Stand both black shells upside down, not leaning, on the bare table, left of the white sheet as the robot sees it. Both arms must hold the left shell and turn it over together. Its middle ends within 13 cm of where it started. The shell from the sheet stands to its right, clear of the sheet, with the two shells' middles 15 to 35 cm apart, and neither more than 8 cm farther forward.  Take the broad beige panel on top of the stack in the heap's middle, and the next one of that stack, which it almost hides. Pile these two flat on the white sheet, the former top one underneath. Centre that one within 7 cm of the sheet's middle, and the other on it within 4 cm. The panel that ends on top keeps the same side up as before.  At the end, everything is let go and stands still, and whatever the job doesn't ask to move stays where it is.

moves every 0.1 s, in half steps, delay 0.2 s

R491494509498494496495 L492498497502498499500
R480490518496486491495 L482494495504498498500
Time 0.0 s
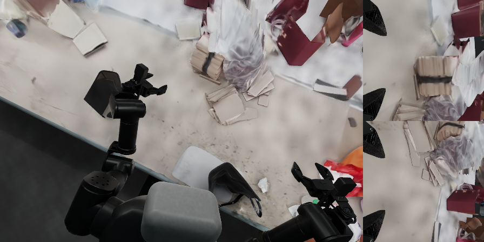C571 R637724278503557582600502495093e568715188 L472727384552558562577500436093e433715270

R459476536492472482490 L468492492507496497500
R444468547489462474492 L460488489509494496500
R433460556489456470488e554470489 L445486481510492493500e463516457
R427460557488454468492e558464492 L436482479512492492500e455516448
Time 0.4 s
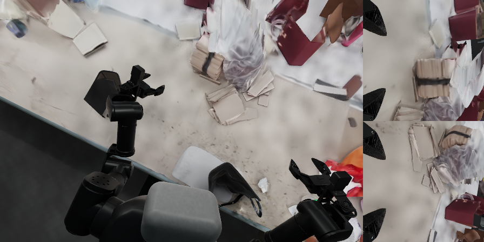C571 R630720284496561579599491513084e573712188 L466725383551555566579501438093e431716266

R424460556489452466489 L415480477516490497500
R421460558491452465492 L419478475515490495500
R422458555493454464489 L423482471515490493500
R419456554494454463492 L426480472515490493500e467508440
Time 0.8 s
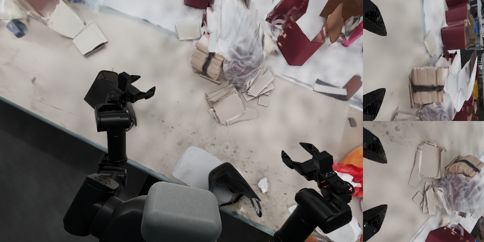C571 R615712296486569571585471544073e583705188 L453721379550545574582504443093e425719256

R416456551495454465489e555446526 L426482467513492494500e460504439
R415456549495454465492e555440530 L419480466513492499500
R417454548495454460489 L421480465512492497500
R409454547498454461492 L426484463510492493500
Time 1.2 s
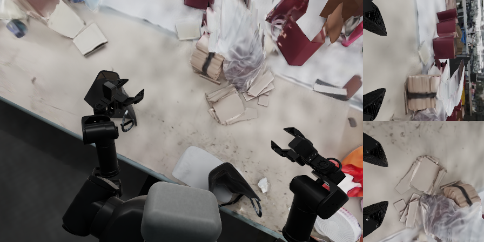C571 R599704306483576563557455569062e591697195 L439716373548535581585506447093e421721244

R407452546498456461489 L425488459510490493500e471494436
R406452544498456461492e525440565 L427492458510490493500e464492430
R401450544500456461489e520434570 L421506456507490497500
R406452540500458461492 L424510457506488495500
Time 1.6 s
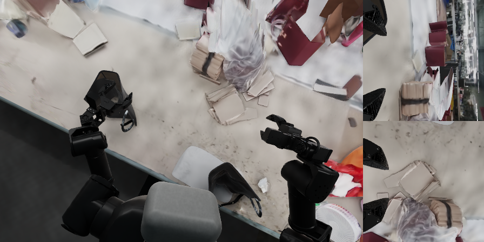C571 R580695315484581556519447582050e597687206 L426713365545526585588505452093e419721233

R400452536500458461494 L427522458505486491500
R398452537500458461500 L428526462505484491500e471478425
R397452533501458458500e488422585 L424538466506482493500e457470423
R396452532501458458500e484410582 L426544467504482494500
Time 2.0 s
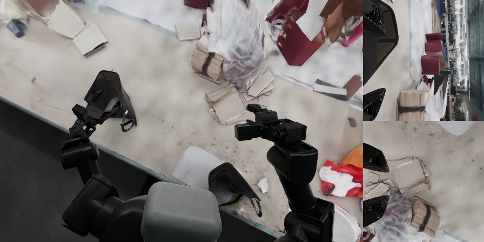C571 R561686322492585552479447582043e597675222 L412714358538518591592503461093e416718221

R397450529500458456500 L428548471504480494500
R397452524498460457500 L430544477506480493500e474472452
R401454523501462458500 L433550478506480493500e476476462
R403458519501462458500e447400563 L434550479506480495500
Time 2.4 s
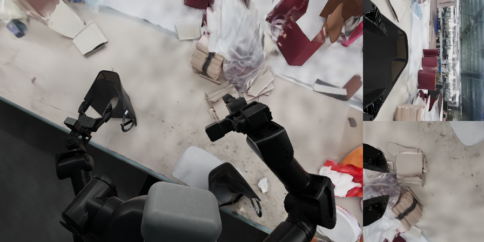C571 R539677328502586551441460570042e590660238 L397721353526511596597500474093e411714210

R409462517500464456500e446392555 L435550483506478495500
R418460517502464451500 L434548484508476494500e495496494
R422468513500464452500 L434548484508478494500e495500502
R427472513501466453500 L434550486509480496500
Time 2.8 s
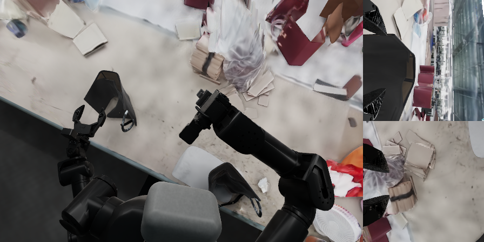C571 R521669331514583553416482551042e579644250 L383729350511504599599498490093e410712207

R460482509501482473500e457436513 L460530494505488498500
R488494503500496491500e490460498 L488514499e497500503
R511496504 Le492496497
R504500500
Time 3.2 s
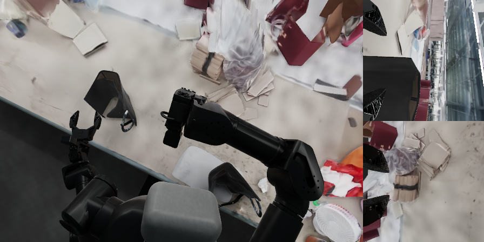C571 R511666332522580556407500537042e569633256 L375735348502500600600496498093e410713208

hold
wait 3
L500506509
L498514516
L501530537500496500500e474504534
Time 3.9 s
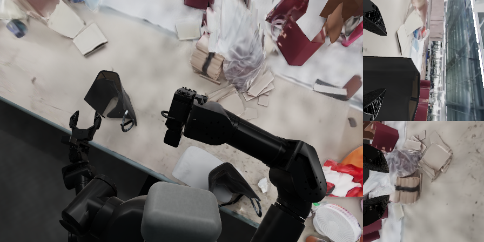C571 R512666332523580556407500537042e569632255 L375736348502500600600496498093e408712209

L501542552e469506549
L508534538
L502534539499498498500
L498538549e482508557
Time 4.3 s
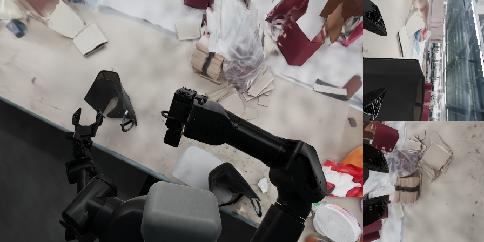C571 R512666332523580556407500537042e569632255 L375742355500500600600496500093e405714216

L504534549e474502555
L505536550
L503544556
L502534549
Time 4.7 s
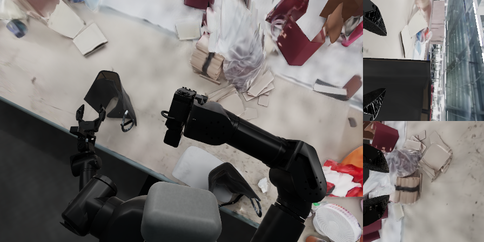C571 R512666332523580556407500537042e569632255 L374749364499500600600496501093e403715227

L502530549
L501532550e501500574
L503528551e504496577
L503516531
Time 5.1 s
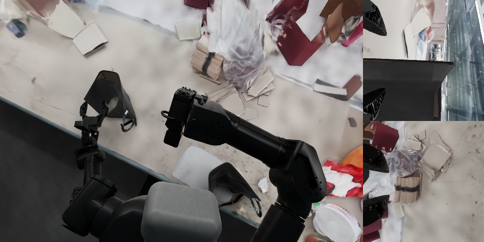C571 R512666332523580556407500537042e569632255 L374756374498500600600496502093e404716240

L503514525
L501514526
L502512528
L502508523
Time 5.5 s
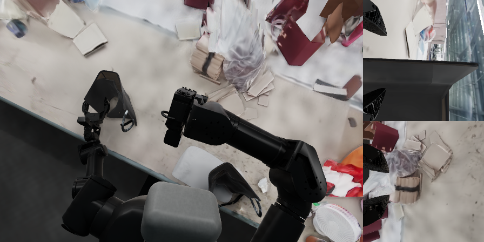C571 R512666332523580556407500537042e569632255 L374760380499500600600496501093e405716250

L502508519
L503506516
L503506516
L503506516
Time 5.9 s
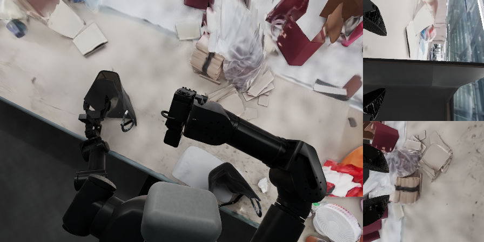C571 R512666332523580556407500537042e569632255 L374761383499500600600496501093e406714259

L503506516
L502504510500498500460
L501500506500498500460
L501498502500500500460
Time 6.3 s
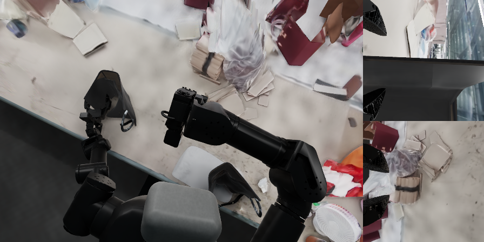C571 R512666332523580556407500537042e569632255 L374762385498500600600496502089e407712265

L501500502500500500460
L500500500500500500460
L500502500500500500460
L500500500500500500465
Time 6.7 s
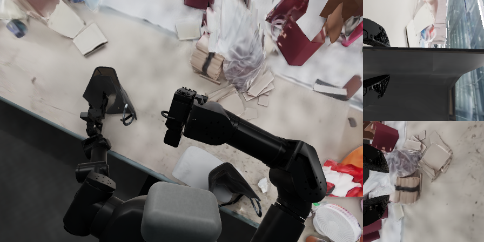C571 R512666332523580556407500537042e569632255 L374762386498500600600496502036e408712265

L498500501500500500479
L498500501500500500492
L500502500500500500495
L500500500500500500495
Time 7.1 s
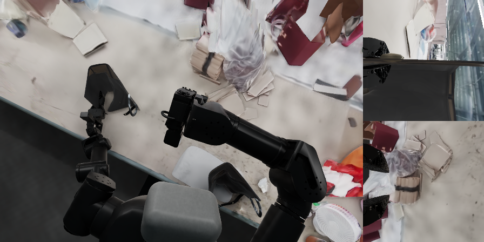C571 R512666332523580556407500537042e569632255 L374762386498500600600496502006e408712266

L500500500500500500495e499502494
hold
hold
hold
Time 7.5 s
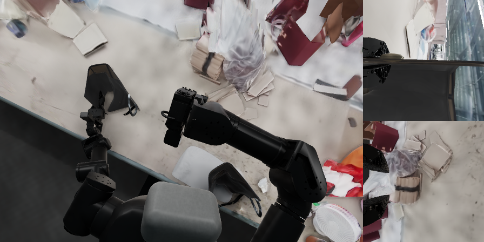C571 R512666332523580556407500537042e569632255 L374762386498500600600496502006e408712265

hold
L506486499
L513470499500502500495
L541458495504508500495
L565452497509512500495
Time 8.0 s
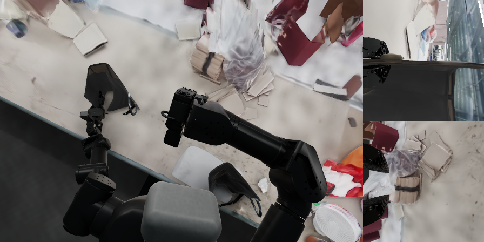C571 R512666332523580556407500537042e569632255 L374761386498502600600496502006e407714261

L574458499509514500495
L574466498506512499495
L575470497506512499495
L582472496506512499495
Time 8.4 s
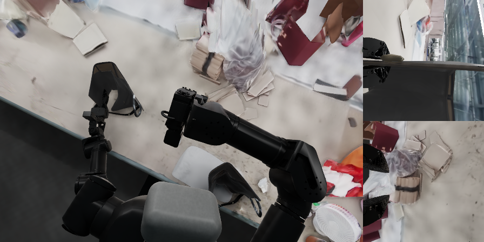C571 R512666332523580556407500537042e569632255 L386754385505497600600496495006e407717251

L558478498506508499495
L558478498506508499495
L568478496506508499495
L583474495505510498495
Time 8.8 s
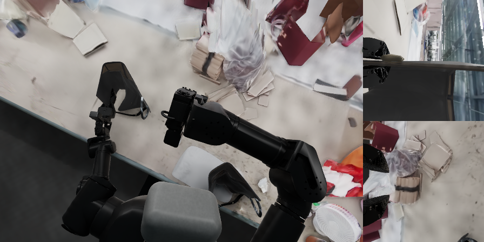C571 R512666332523580556407500537042e569632255 L398751384511495599599496489006e409718246

L560482497504508498495e492498486
L557478496504508500495e486496489
L567476494504508500495
L584474493504510500495
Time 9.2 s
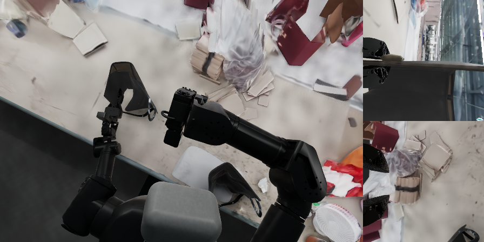C571 R512666332523580556407500537042e569632255 L410748383515493599599496485006e410719243

L561482494504508498495
L558480493504506498495
L567476494504506498495e490498493
L584472491504508498495e489496494
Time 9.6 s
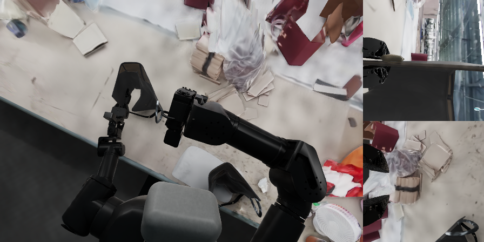C571 R512666332523580556407500537042e569632255 L422746382519491598598496481006e410719241

L563478494504508500495
L562478492504506498495
L567474492504504498495
L583470489504508498495e497498497
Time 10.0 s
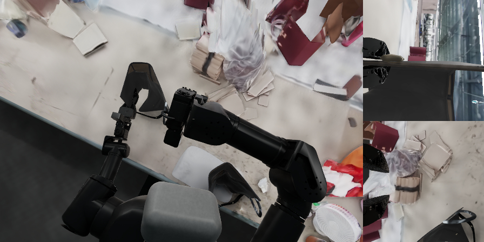C571 R512666332523580556407500537042e569632255 L433743381522490597597496478006e410719240

L560478493501506497495e486496504
L560476493502506499495
L568472489
L582468487504506498495
